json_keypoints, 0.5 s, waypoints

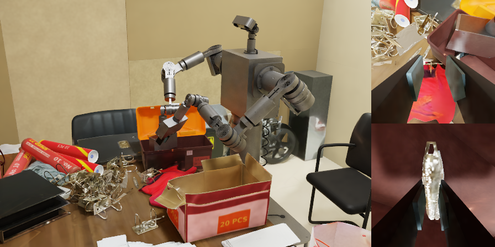R 404 -145 31, 0 1 -100, -93 -37 0, 15. L 454 -7 209, 34 -46 -82, -81 -59 0, 30. Camera 942 1680 934, -32 -88 -34, -94 34 0
{"right": {"points": [404.1, -145.9, 151.3, 420.1, -138.6, 31.3, 387.8, -151.4, 31.3]}, "left": {"points": [413.1, 48.2, 307.1, 433.3, -21.9, 208.7, 473.8, 7.4, 208.7]}}

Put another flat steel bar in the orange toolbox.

{"right": {"points": [403.5, -145.0, 149.4, 412.8, -139.5, 29.5, 394.3, -147.0, 29.3]}, "left": {"points": [413.2, 48.2, 307.1, 433.0, -22.1, 208.7, 474.0, 7.6, 208.7]}}
